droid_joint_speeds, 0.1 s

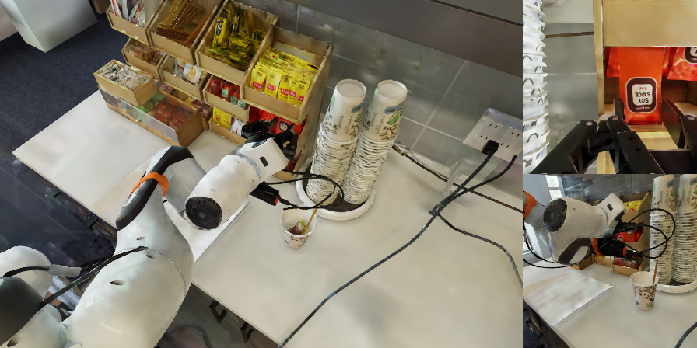R joints 82 -49 -101 -136 -19 207 -37, 661 -200 243, 96 11 -27, -11 99 1, 42. Camera 170 -472 836, 47 32 -82, 57 -83 0

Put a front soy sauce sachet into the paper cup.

[-0.10, 0.12, 0.08, -0.07, 0.09, -0.03, 0.04, 0.53]
